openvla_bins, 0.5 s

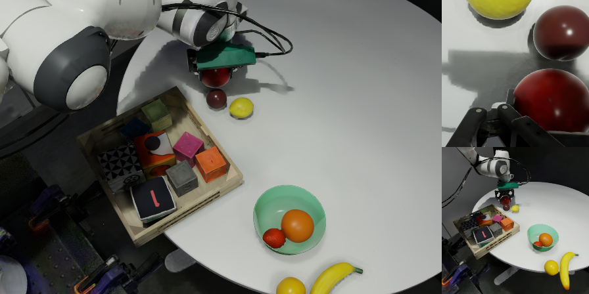R -15 -185 1196, -3 50 86, -99 11 -9, 75. Camera 986, 0 -49 -87

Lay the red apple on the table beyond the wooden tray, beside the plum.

128 128 128 128 128 128 255
